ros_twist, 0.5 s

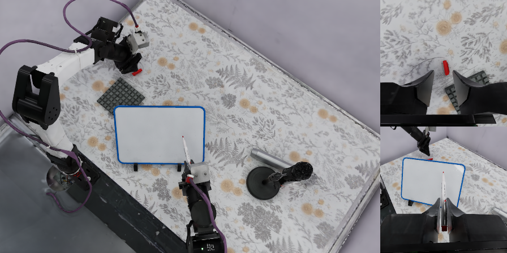R 235 -33 214, 61 77 -19, 78 -63 -3, 9. L 418 378 61, 56 -29 -77, -45 -89 1, 44. Camera 112 -133 1086, 23 18 -96, 63 -78 0

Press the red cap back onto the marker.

right_twist: {linear: {x: -0.001, y: 0.001, z: 0.000}, angular: {x: 0.00, y: 0.00, z: 0.01}}
right_gripper: {position: 0.000}
left_twist: {linear: {x: -0.010, y: -0.009, z: -0.067}, angular: {x: -0.01, y: 0.01, z: 0.36}}
left_gripper: {position: 0.044}
